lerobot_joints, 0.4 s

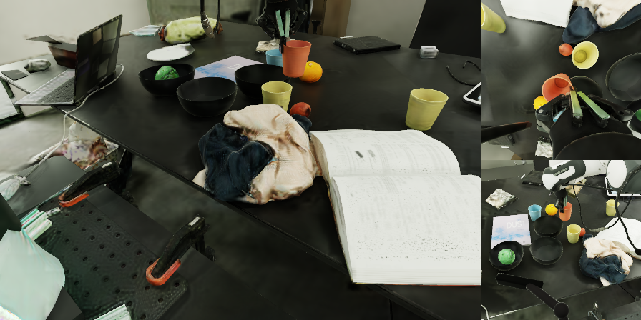R joints 4 44 9 -81 -15 129 -30, 736 130 156, 8 -7 -99, -76 64 -11, 4. Camera 53 -317 378, 60 54 -59, 65 -76 -2
{"j1.pos": 4.1, "j2.pos": 44.2, "j3.pos": 9.3, "j4.pos": -81.0, "j5.pos": -15.3, "j6.pos": 128.7, "j7.pos": -30.0, "grip.pos": 4}

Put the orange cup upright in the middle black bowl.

{"j1.pos": 6.2, "j2.pos": 45.0, "j3.pos": 12.7, "j4.pos": -80.7, "j5.pos": -17.6, "j6.pos": 129.5, "j7.pos": -39.5, "grip.pos": 0}
